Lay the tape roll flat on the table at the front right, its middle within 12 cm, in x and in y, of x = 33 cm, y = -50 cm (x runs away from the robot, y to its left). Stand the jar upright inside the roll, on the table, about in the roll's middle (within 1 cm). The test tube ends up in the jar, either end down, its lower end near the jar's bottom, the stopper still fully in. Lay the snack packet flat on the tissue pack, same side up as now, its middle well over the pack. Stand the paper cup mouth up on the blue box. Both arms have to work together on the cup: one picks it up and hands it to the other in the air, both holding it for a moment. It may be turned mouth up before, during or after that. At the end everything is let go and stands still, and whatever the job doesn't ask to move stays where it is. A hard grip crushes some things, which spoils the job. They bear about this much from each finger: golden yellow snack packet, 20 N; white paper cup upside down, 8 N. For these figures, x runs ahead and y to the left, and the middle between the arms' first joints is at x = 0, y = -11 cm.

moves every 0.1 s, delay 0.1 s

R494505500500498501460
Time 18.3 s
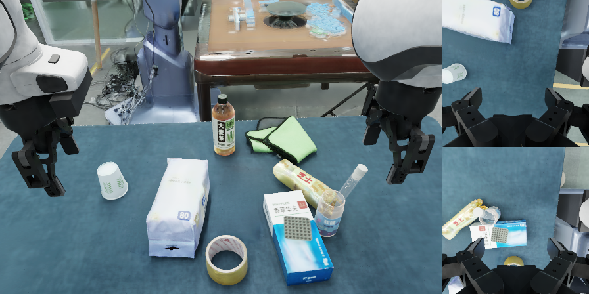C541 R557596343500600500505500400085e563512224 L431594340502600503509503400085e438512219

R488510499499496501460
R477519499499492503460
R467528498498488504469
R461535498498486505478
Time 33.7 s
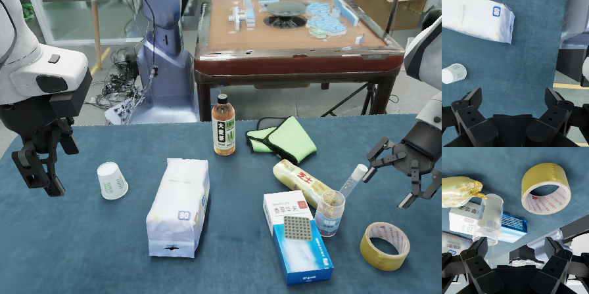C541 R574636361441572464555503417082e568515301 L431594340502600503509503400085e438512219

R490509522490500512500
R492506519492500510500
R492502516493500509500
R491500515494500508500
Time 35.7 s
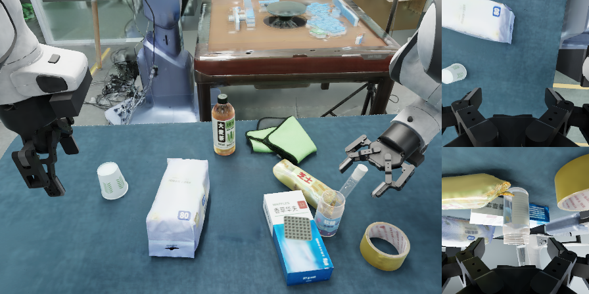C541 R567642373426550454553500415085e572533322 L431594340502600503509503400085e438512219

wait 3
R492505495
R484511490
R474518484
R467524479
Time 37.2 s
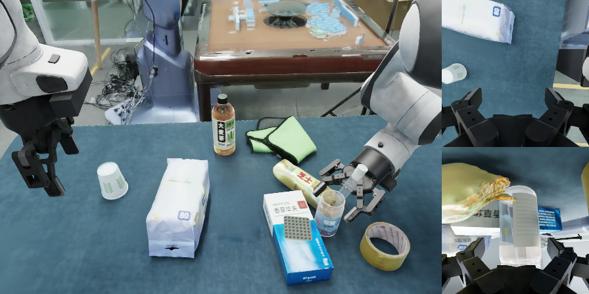C541 R551652365426546452553497415083e568533323 L431594340502600503509503400085e438512219

R500500494505500498460
R500500494505500498460
R499500494504500498460
R499500495503500498460
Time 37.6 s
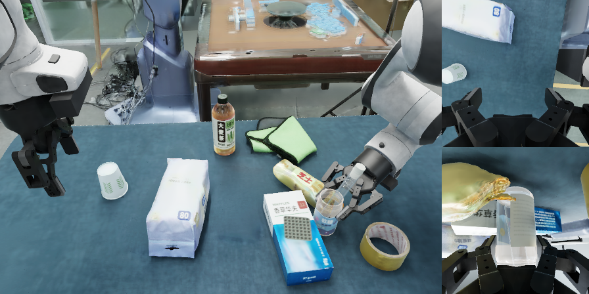C541 R552652364426548453553499415053e568532322 L431594340502600503509503400085e438512219

R498500496501500499460
R499500497500500499460
hold
hold
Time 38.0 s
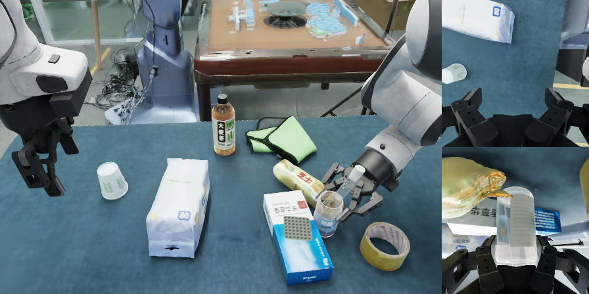C541 R551652363426550454553500415052e567530320 L431594340502600503509503400085e438512219

hold
hold
R501489501
R501478501
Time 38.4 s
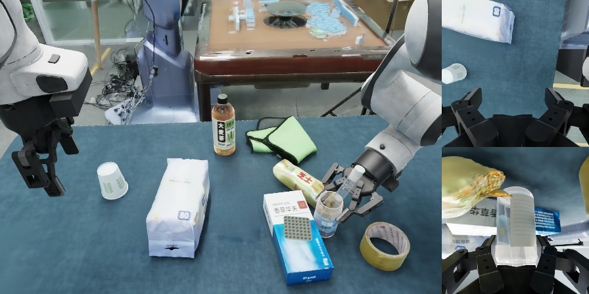C541 R551652363427550454553500415052e567529320 L431594340502600503509503400085e438512219

R504464499
R506453495
R513447488498496501490
R518447482497493500490
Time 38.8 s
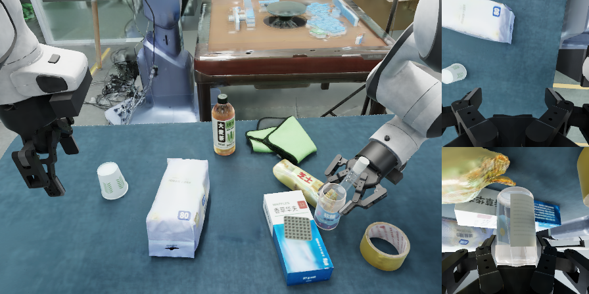C541 R553645364426551456552502415052e567526317 L431594340502600503509503400085e438512219

R524452478497491500490
R528457476496490500490
R534467473496490500490
R539475472496489500490
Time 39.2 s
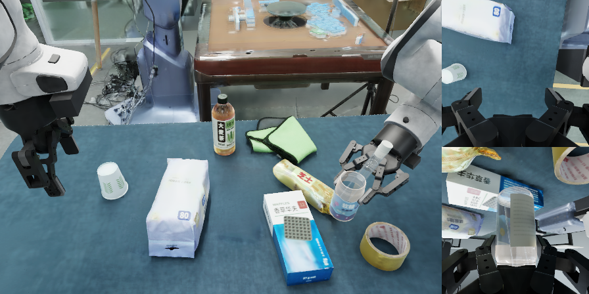C541 R559633359430552450559502419052e568521310 L431594340502600503509503400085e438512219

R540487473497489501490
R537496477497490501490
R532500481497491501490
R522500488497493501490
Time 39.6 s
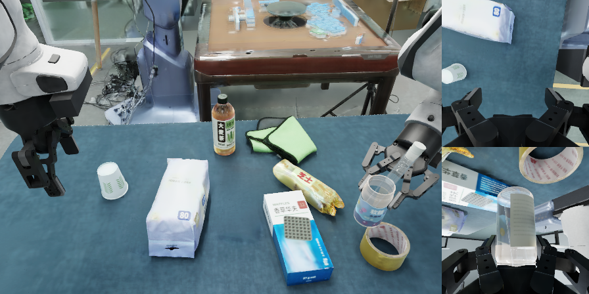C541 R569630353435552445565501424052e570519308 L431594340502600503509503400085e438512219

R519502490497493502490
R517504491496494502490
R517505491496494502490
R517504492496495501490
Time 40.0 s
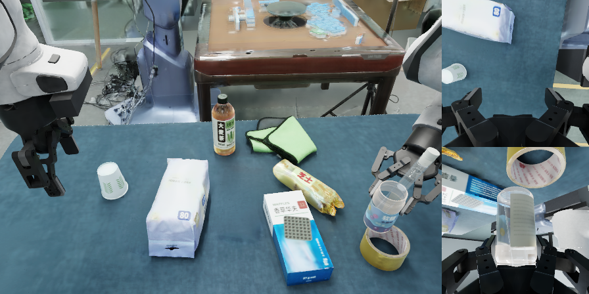C541 R573631350437553442569502427052e571520308 L431594340502600503509503400085e438512219

R517504494496495501490
R517503495496495501490
R517503495496495501490
R517503496496496501490
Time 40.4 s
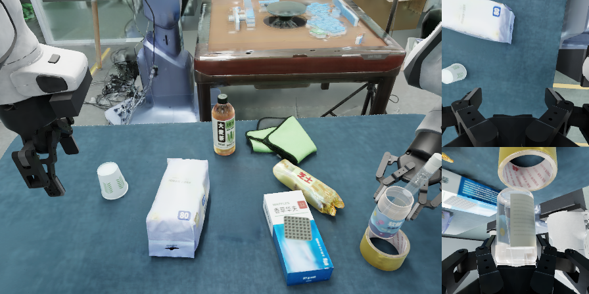C541 R576633348439552440570502429052e572520309 L431594340502600503509503400085e438512219

R515502497496496501490
R513501499497497501490
R511499500497497501490
R510499501497497500490
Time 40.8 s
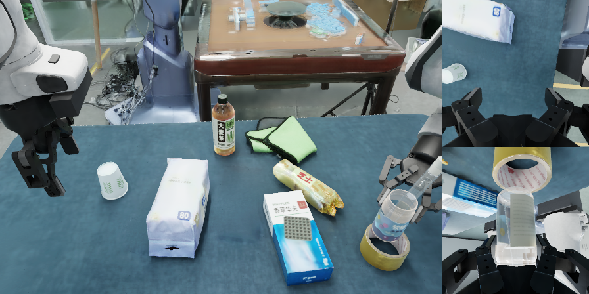C541 R577634347439552440571502430052e572521310 L431594340502600503509503400085e438512219

R510498501497497500490
R510498501497497500490
R507498501497498501490
R505499500497499501490
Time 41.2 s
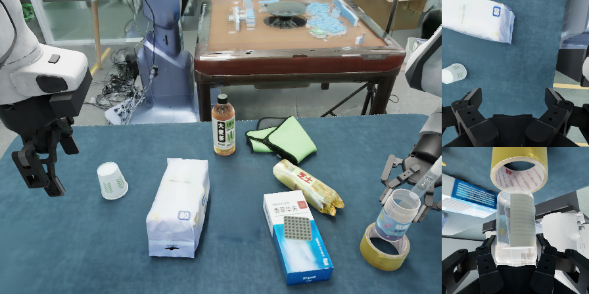C541 R579633347441552438572501431052e572521310 L431594340502600503509503400085e438512219

R502500500
hold
hold
R498499500
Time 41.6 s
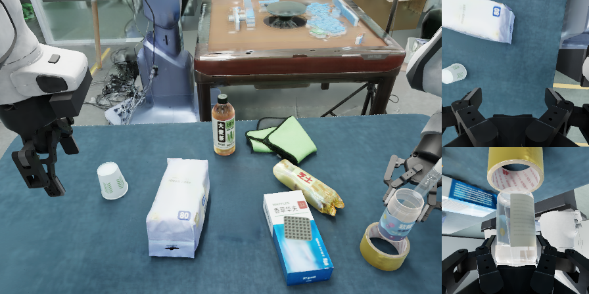C541 R580634347441550437573500431052e573523312 L431594340502600503509503400085e438512219

R498499500
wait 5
R500508499
R500517498
R500528498
R500537498
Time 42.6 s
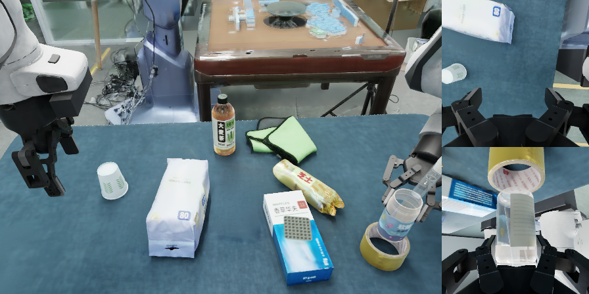C541 R580634347441549436573499432052e573524313 L431594340502600503509503400085e438512219

R500538499
R499536500
R499531501
R499527503
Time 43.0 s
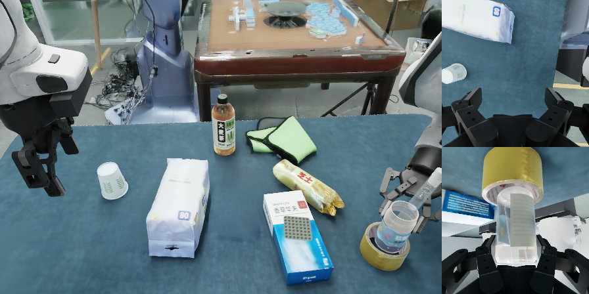C541 R580642346441548435573498432052e574527316 L431594340502600503509503400085e438512219

R499523504503501500490
R499520505503501500490
R498517506503502500490
R498516506503502500490
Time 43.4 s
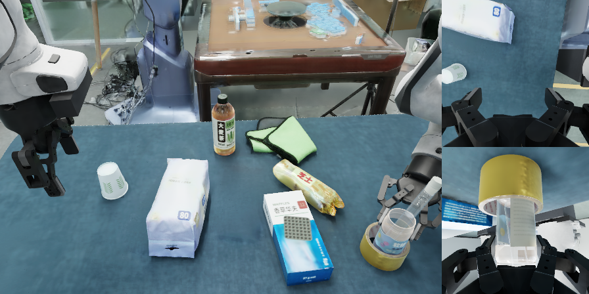C541 R580647345442548434574498433052e575529318 L431594340502600503509503400085e438512219

R499517507503502500490
R499518507503502500490
R499517507503502500490
R499515507503502500490
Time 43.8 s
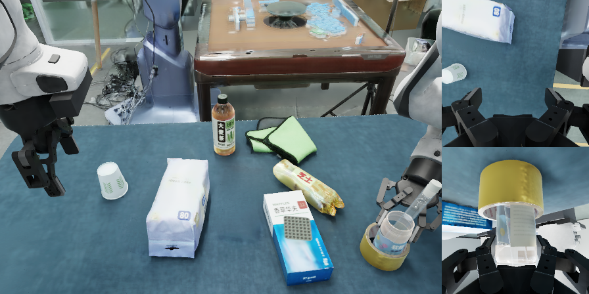C541 R580649345442549435574498433052e575530319 L431594340502600503509503400085e438512219

R499512507503502500490
R499510507503502500490
R499510507503502500490
R499509507503502500490
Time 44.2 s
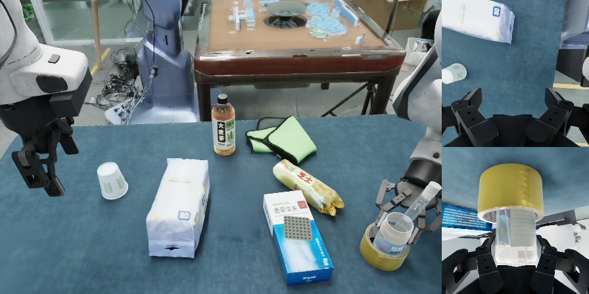C541 R580650345442549435574498433052e575531320 L431594340502600503509503400085e438512219

R499508505
R499506503
R500504501
hold
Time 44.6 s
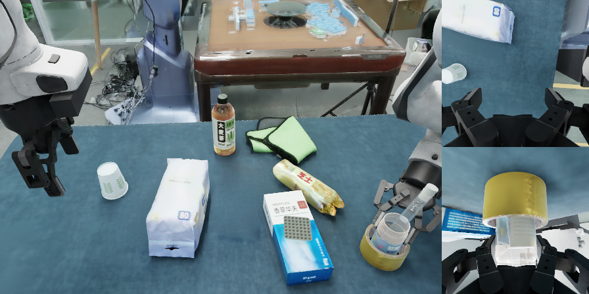C541 R580652347441550437573499431052e575531320 L431594340502600503509503400085e438512219

hold
hold
hold
R500499500500500500533
R500499500500500500533
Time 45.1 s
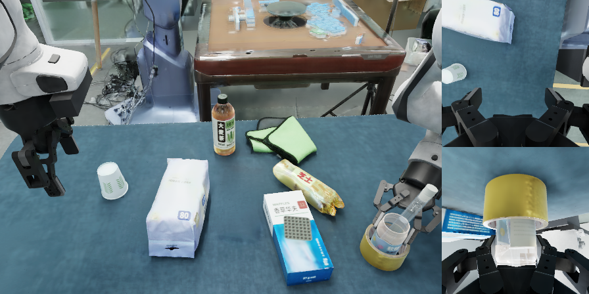C541 R580652347441550437573500431052e575532320 L431594340502600503509503400085e438512219

R500499500500500500533
R499499499500500500525
R499499499500500500516
R499499499500500500507
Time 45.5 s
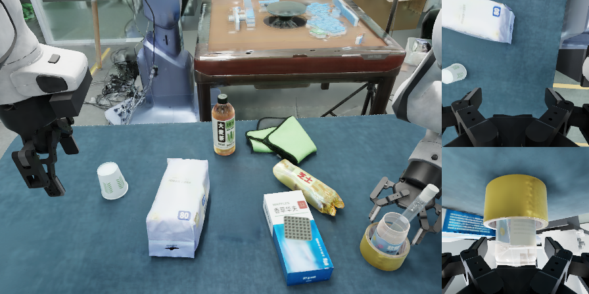C541 R580652347441550437573500431082e575532320 L431594340502600503509503400085e437512219

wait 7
R506494505 L495503510500500496500
R513488512 L491505520500500491500
R521481521 L486512531500501488500
R527474527 L483518540500501486500
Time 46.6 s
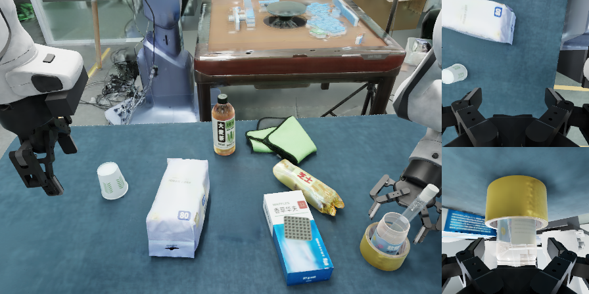C541 R581651348441551438573500431085e575532320 L429594341506600504509503400085e437511221

R526470530502495500500 L484525544499502482500
R523470530504491499500 L486528545499502479500
R507476528507486498500 L487531545499502476500
R492481526510482498500 L486532545499502476500
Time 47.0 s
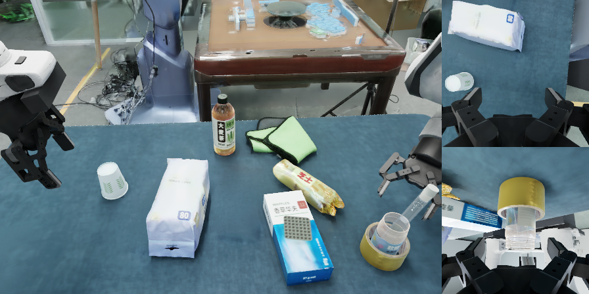C541 R587643358442554439574505433085e577531320 L424601350524597505509503400085e432507234

R482489522510481498491 L485533546499502477500
R480495519511481498491 L485534546499502478500
R483501516513480497494 L485534545499503479500
R488505514516479496500 L485535544499504480500
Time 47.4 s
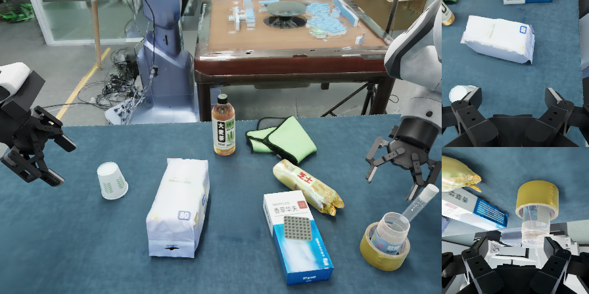C541 R580639365451560437584512447076e573529319 L419609360547588506510502400085e428504254

R489507512517478496500 L485535544499504480500
R488506510518478496500 L484536544499504480500
R486506510518478497500 L483537544499504480500
R485506510518477497500 L481538543499503479500
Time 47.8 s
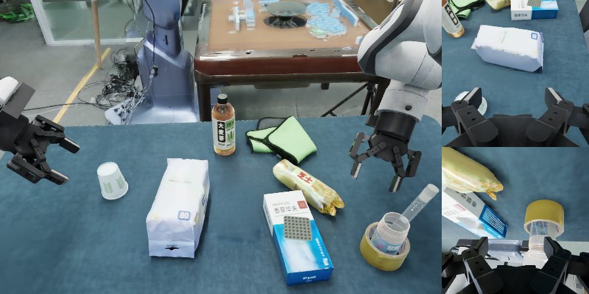C541 R575641371464572440593519467076e569526317 L416618370565576506508501400085e426508277

R483507511518477497500 L480539543499503478500
R482508512519477496500 L480539542500503477500
R481508513519477496500 L481540541500504476500
R480508514519477496500 L482541541501504475500
